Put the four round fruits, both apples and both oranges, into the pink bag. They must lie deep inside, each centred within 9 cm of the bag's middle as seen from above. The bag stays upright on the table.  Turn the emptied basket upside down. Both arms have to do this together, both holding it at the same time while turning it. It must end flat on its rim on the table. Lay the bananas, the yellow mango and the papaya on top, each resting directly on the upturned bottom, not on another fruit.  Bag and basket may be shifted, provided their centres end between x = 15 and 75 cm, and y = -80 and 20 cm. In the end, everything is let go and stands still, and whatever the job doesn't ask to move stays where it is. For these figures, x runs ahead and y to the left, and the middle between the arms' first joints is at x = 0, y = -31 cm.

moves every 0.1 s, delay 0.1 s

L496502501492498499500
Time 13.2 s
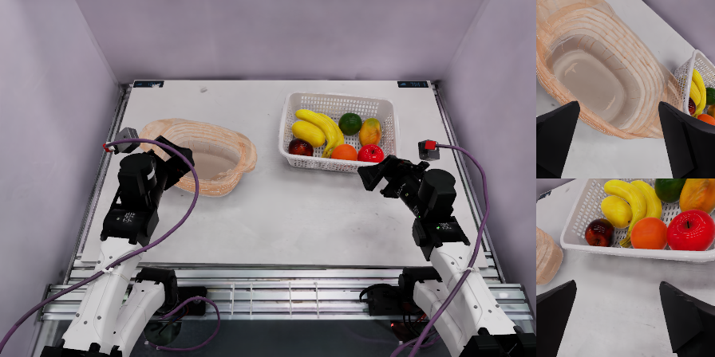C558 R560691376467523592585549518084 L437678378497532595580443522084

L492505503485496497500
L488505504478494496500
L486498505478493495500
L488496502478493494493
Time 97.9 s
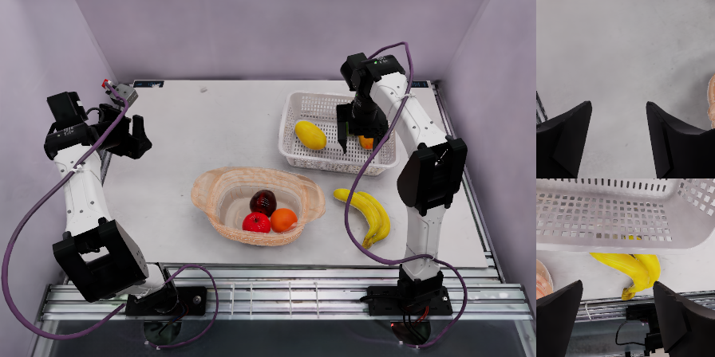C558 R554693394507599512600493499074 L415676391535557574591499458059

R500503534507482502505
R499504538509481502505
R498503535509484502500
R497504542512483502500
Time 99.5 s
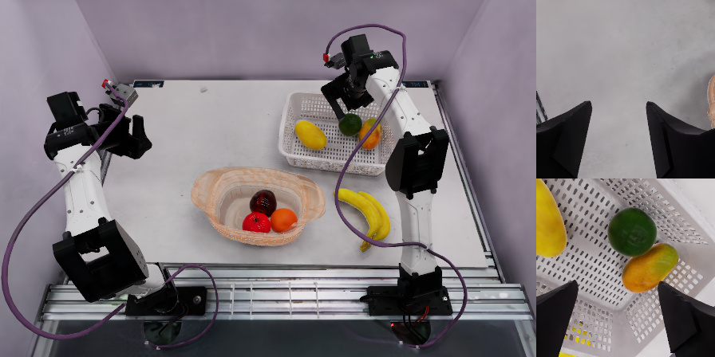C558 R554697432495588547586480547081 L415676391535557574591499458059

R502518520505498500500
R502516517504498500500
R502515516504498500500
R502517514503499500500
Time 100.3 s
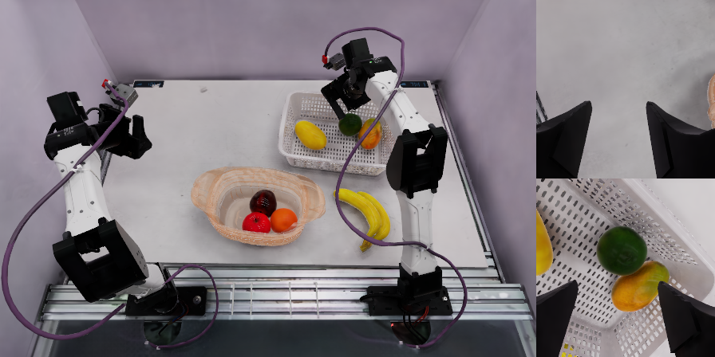C558 R555702437494586551584476550081 L415676391535557574591499458059

R501508509
R500507508
R501507507
R501508507
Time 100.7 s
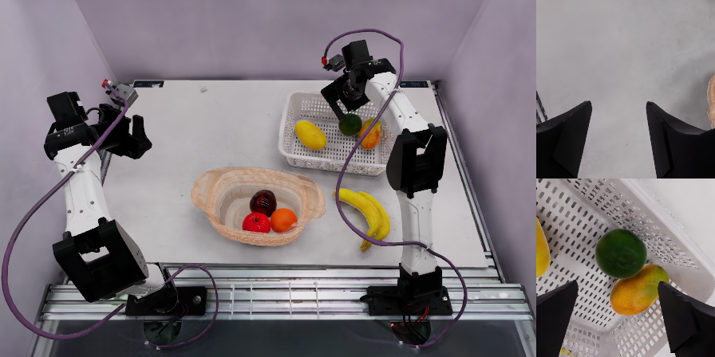C558 R555703438494585552583476550081 L415676391535557574591499458059

R501507505
R500505504
R500504502
R499502501
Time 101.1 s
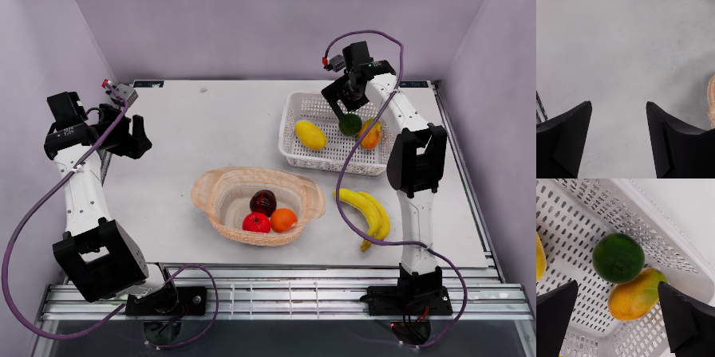C558 R555704439494585553583475549081 L415676391535557574591499458059

hold
hold
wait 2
R502512501
R504525503
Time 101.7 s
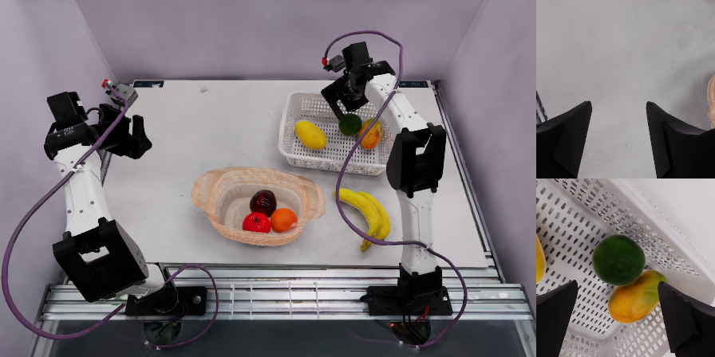C558 R555705439494584553583475549081 L415676391535557574591499458059

R506533504
R507532506
R506524509
R504520510503500501500
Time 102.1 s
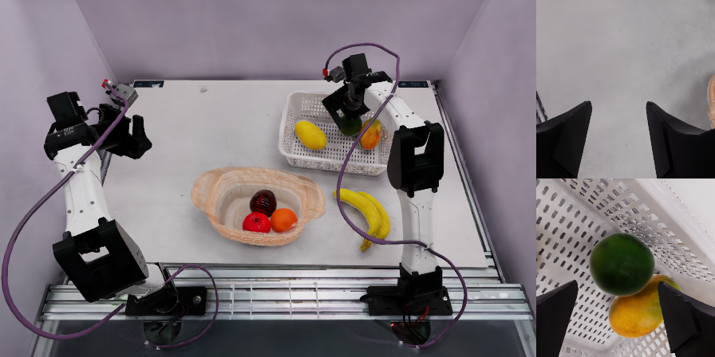C558 R557716439494586550584477550081 L415676391535557574591499458059

R503517510503500501500
R502516509
R503516506
R503514505
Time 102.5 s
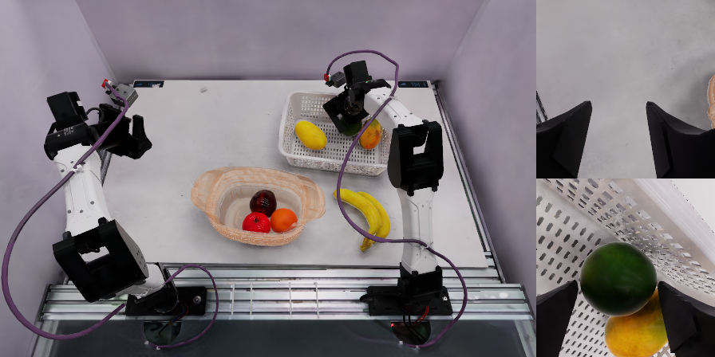C558 R558722440494586551584476549081 L415676391535557574591499458059

R502509505
R501507505
R501506504
R501506502
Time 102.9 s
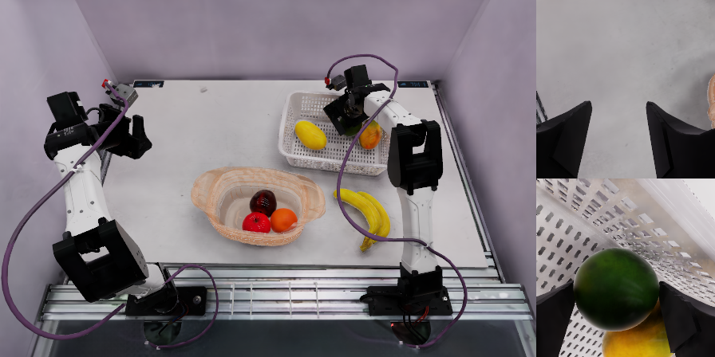C558 R559725441494585552584476549081 L415676391535557574591499458059

R500501500
R499496500
R499495500
R499494500
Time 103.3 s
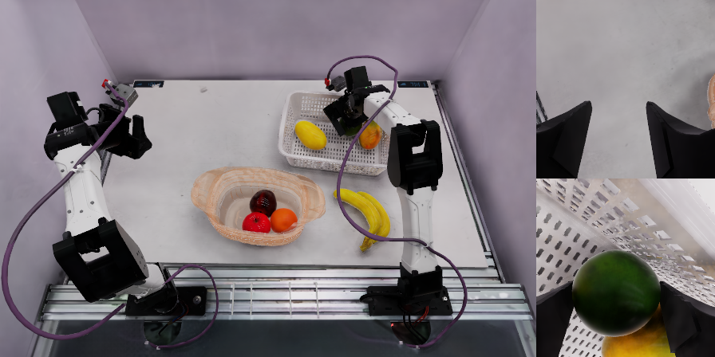C558 R559726442494585552584476549081 L415676391535557574591499458059

R499494500
R499495500
R499495500
R499495500
R499495500
R499495500
R499495500
R499495501
R499494501
R499494502
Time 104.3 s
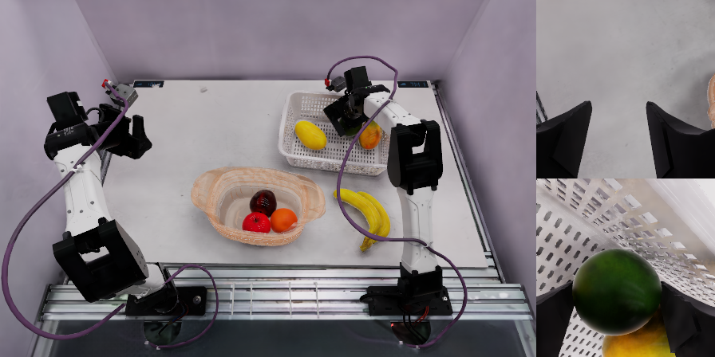C558 R559726441494585552584476549081 L415676391535557574591499458059

R499495501
R499496501
R500497501
R500497500
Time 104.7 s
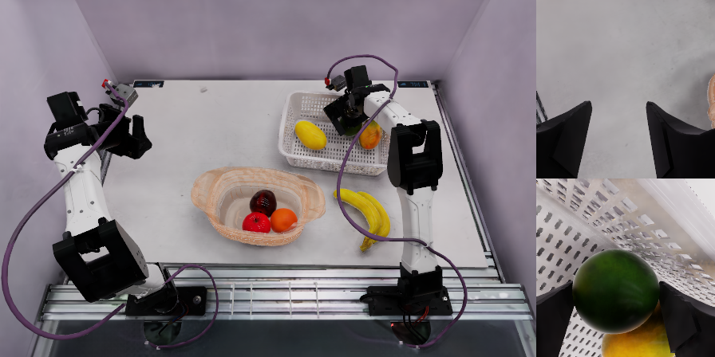C558 R559726441494585552584476549081 L415676391535557574591499458059

R500498500
R500498500
R500498500
R500498500
R500498500
R500498500
R500498500
R500498500
hold
R500498500501500500465
R500498500501500500465
R500498500501500500472
R500498501501500500473
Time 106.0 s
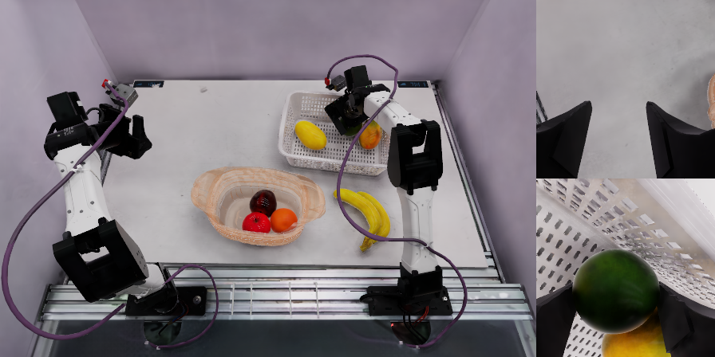C558 R559725441494585552584476549074 L415676391535557574591499458059

R501498501500500500473
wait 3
R499493500
R499487499
R498477497
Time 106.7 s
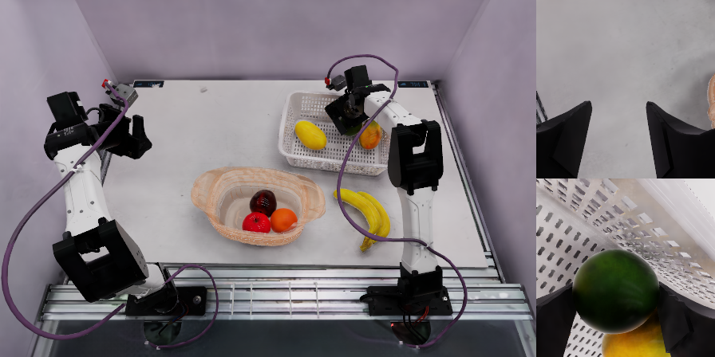C558 R559725441494585552584476549074 L415676391535557574591499458059

R499467496
R494453491500498500490
R490443487499497500490
R476444475496493501490
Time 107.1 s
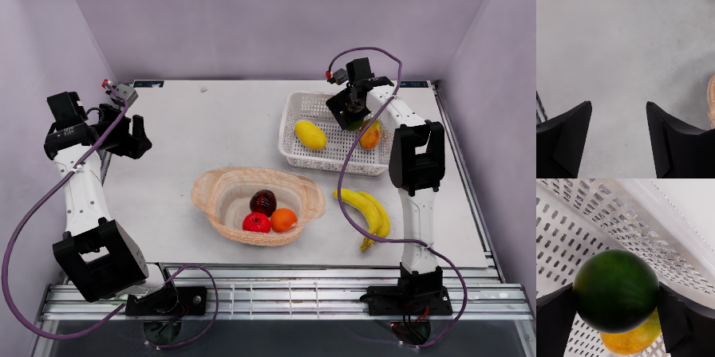C558 R559716441494585553584476549074 L415676391535557574591499458059

R462450465492490501490
R455468457489488501490
R455481455487487501490
R461491456487488501490
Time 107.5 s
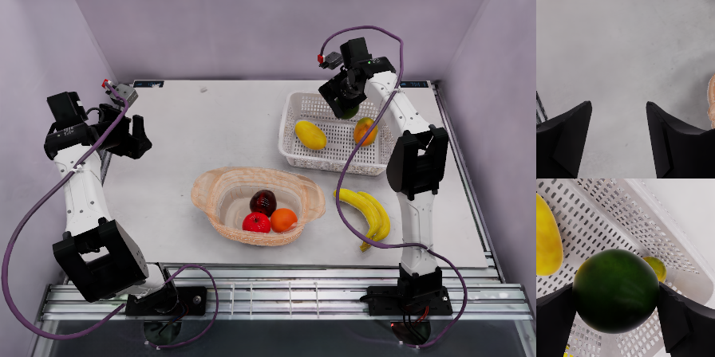C558 R549699435488585552580477556074 L415676391535557574591499458059

R477496468489493500490
R478493471492494500490
R474488470494493501490
R467487466494492502490
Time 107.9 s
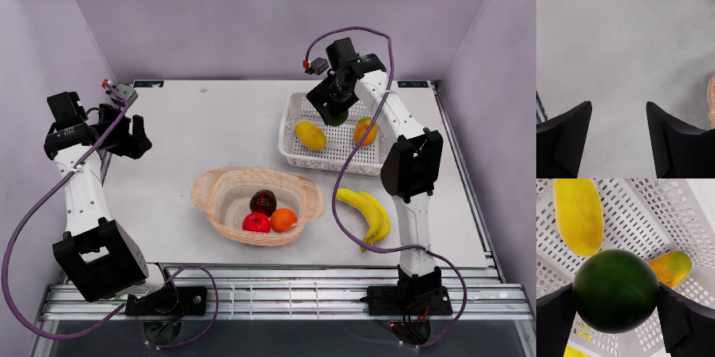C558 R541696427484588544575482564074 L415676391535557574591499458059

R472488472495493502490
R471487472496494503490
R472487471496495503490
R469486467496495503490
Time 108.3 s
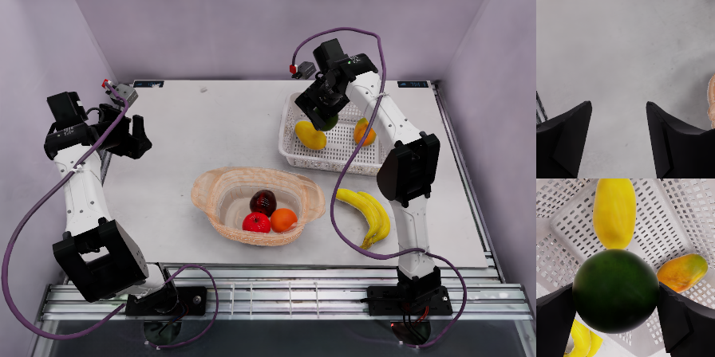C558 R532692420479589540569484570074 L415676391535557574591499458059

R474490472496496502490
R472491470496495503490
R472492470495496503490
R469491466495495503490
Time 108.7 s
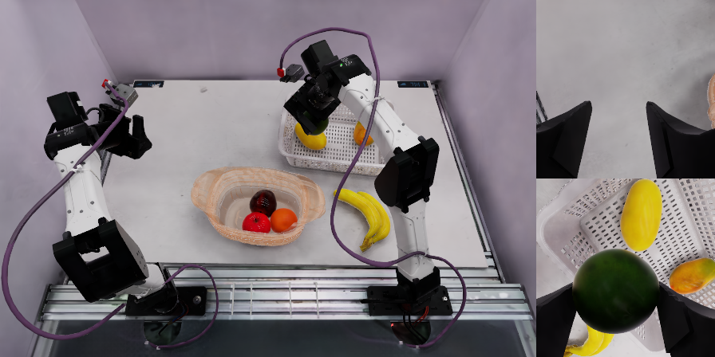C558 R524688413475589539565486574074 L415676391535557574591499458059

R474494471495496502490
R472493471496496503490
R472491471497496503490
R469489467497496504490
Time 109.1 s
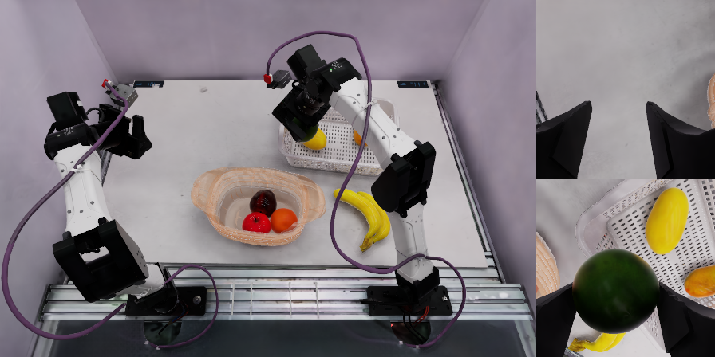C558 R516686405472589535561489578074 L415676391535557574591499458059

R474492472497497503490
R473493471497496503490
R473495471496496503490
R469496467496495503490
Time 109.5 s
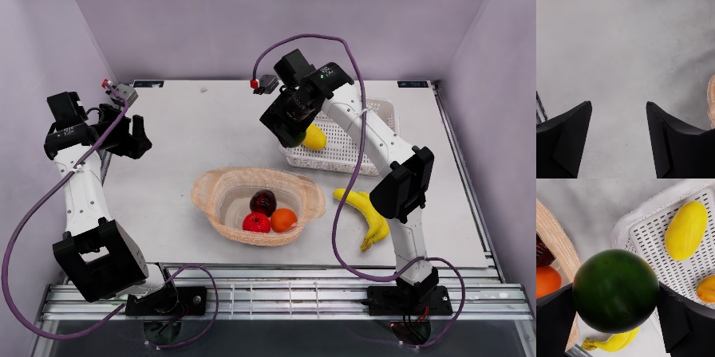C558 R507682398467588534557490582074 L415676391535557574591499458059

R474497472497496503490
R472497471497496503490
R472498471497496504490
R467501467497495504490
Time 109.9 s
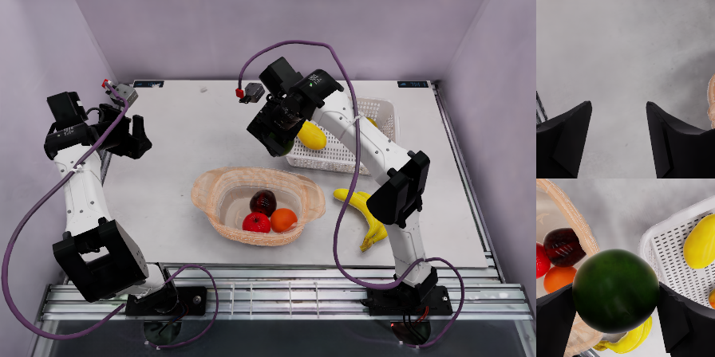C558 R499681390463588531552492585074 L415676391535557574591499458059

R473504474497495503490
R471509474497494503490
R469513476497494504490
R464517473497493504490
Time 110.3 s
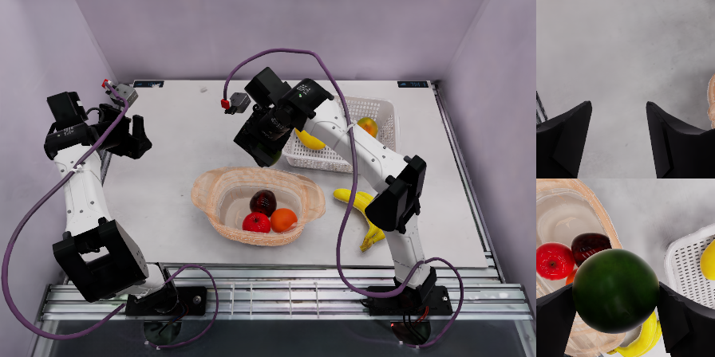C558 R491681382459587528546494588074 L415676391535557574591499458059

R469513478497494504490
R467516479498493505490
R468521482498493506490
R465529480498492506490
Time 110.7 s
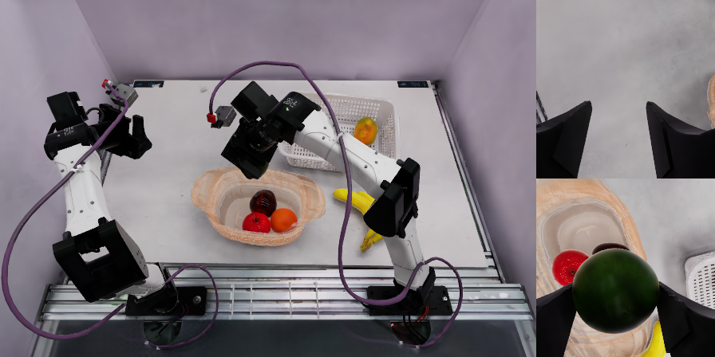C558 R483684375454586524540496592074 L415676391535557574591499458059

R462534479499491506490
R462535481500492508490
R469529487500494507490
R476531492500495507490
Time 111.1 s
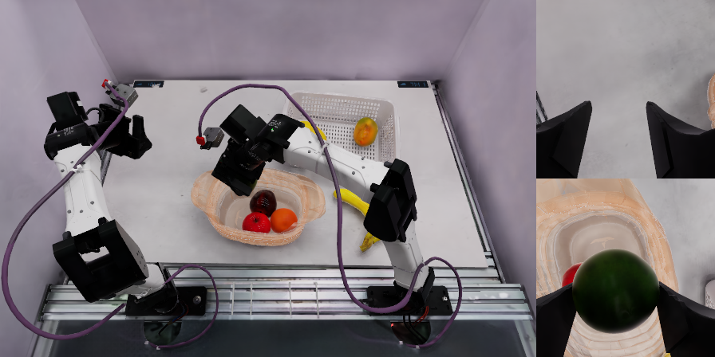C558 R475695369451585518532498595074 L415676391535557574591499458059

R480532496501497507490
R486527497500498505490
R489529496500498504490
R488524497500498504490
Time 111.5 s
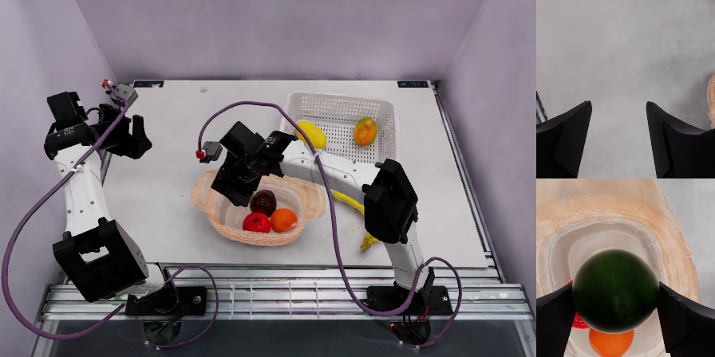C558 R473705368448584518530498595074 L415676391535557574591499458059

R490523496500498503490
R492523495
R491522495
R493523495
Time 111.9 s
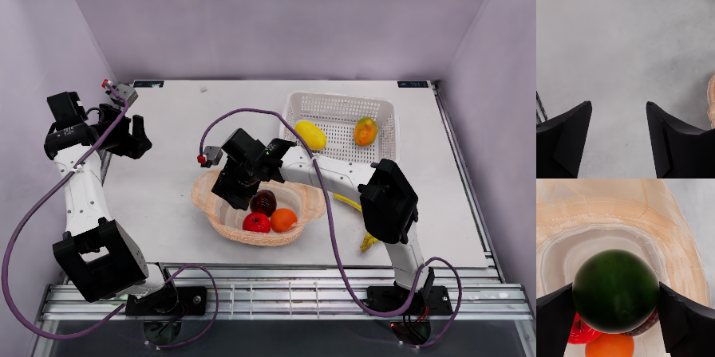C558 R472710368446582518530498595074 L415676391535557574591499458059

R494521494
R494519495
R494519495
R495521494
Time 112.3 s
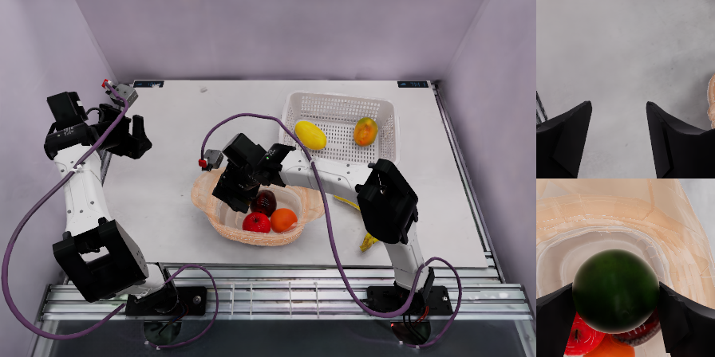C558 R472713368445582519530498595074 L415676391535557574591499458059

R496523494
R497524493
R497522493
R496519493497499499490
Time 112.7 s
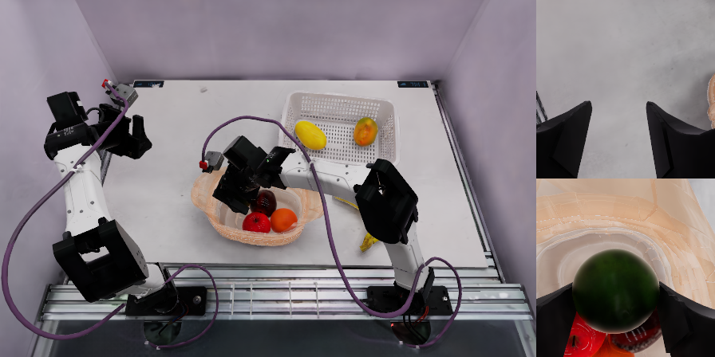C558 R471715369445581519530497595074 L415676391535557574591499458059

R496517494497499499490
R496516493497499499490
R497517493497499499490
R497517493497499498490
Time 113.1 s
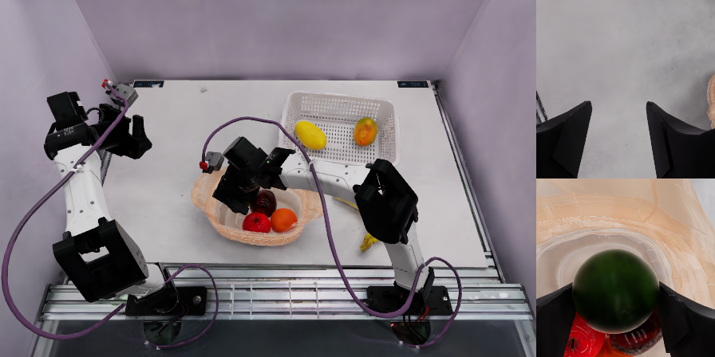C558 R471715369444580520530497595074 L415676391535557574591499458059

R498517493497499498490
R499514495497500498490
R500513498498500498490
R502508499
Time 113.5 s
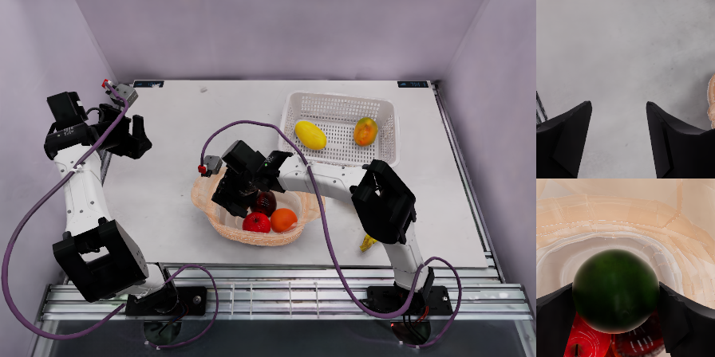C558 R470718367444581518528499596074 L415676391535557574591499458059

R502504500
R502501500
R502501500
R502501500
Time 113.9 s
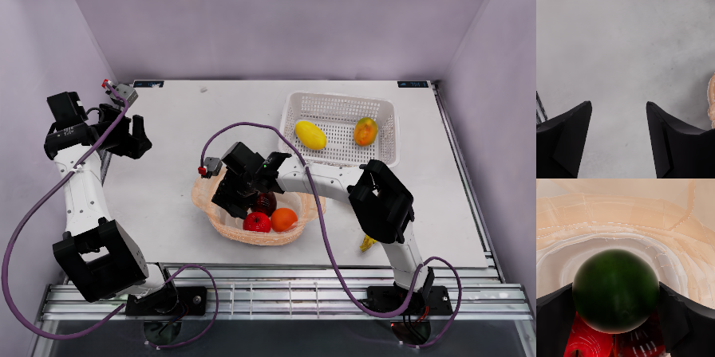C558 R470719367444581517529499596074 L415676391535557574591499458059

R502501500
R502501500
R502501500
hold
hold
R502501500
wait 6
R502501500499500499514
R501501500499500499510
R501501500499500499510
hold
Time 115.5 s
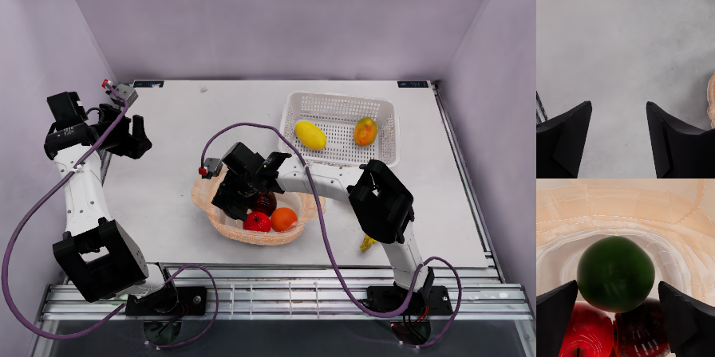C558 R471720366446582517529500596082 L415676391535557574591499458059

R497498502
R496497503
R496496502
R496489502
R496481502
R496468502
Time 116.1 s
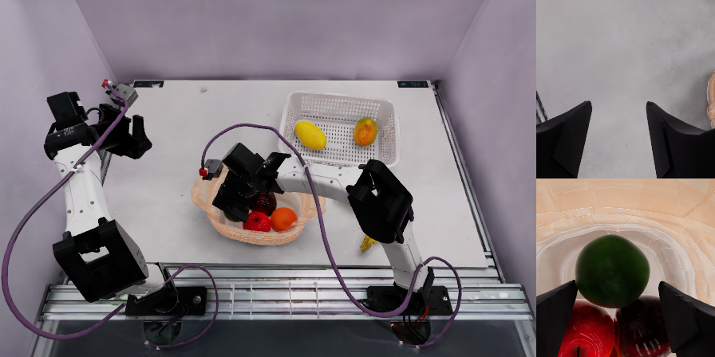C558 R471720366447583516528500596082 L415676391535557574591499458059

R496457502
R500444502502501502500
R504435502502502500500
R516431508503506497500
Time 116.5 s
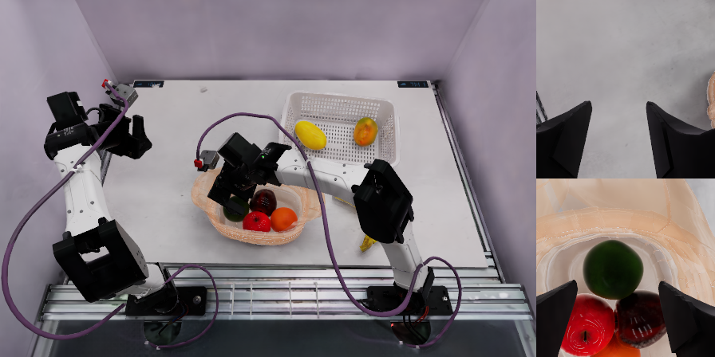C558 R469710367446582517529500596082 L415676391535557574591499458059

R527429516504511494500
R537446523503513492500
R546464528501514490500
R547483529499513489500
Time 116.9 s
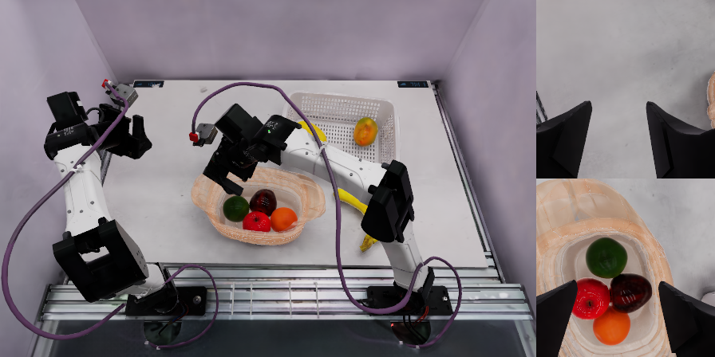C558 R472689372446581523534495594082 L415676391535557574591499458059

R545494530498512489500
R541498531497510491500
R538498531498508493500
R538497533499507495500
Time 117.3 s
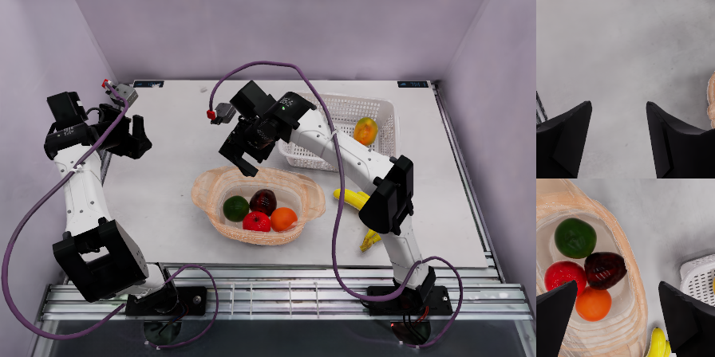C558 R484686382456586527545495589082 L415676391535557574591499458059

R537497533500506497500
R534497532501505498500
R533500532501504499500
R531502532502503500500
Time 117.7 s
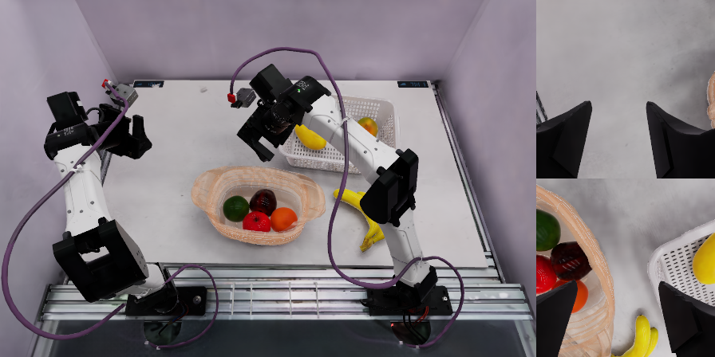C558 R495687393462587530553494585082 L415676391535557574591499458059

R530503531502503501500
R530506531503503501500
R530508532504503502500
R528507531505502502500
